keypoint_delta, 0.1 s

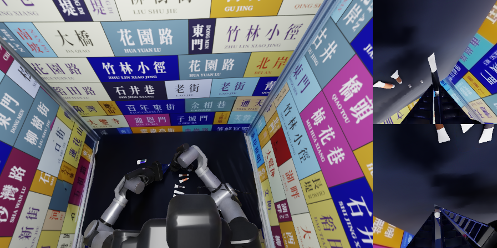R -118 1199 380, -38 92 10, -32 -3 -95, 10. L -138 1213 379, 55 63 55, -15 -58 80, 10. Camera 1314, -1 87 49, 100 1 0

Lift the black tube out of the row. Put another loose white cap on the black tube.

R504501511493501473493495487 L500500500500503496499498504
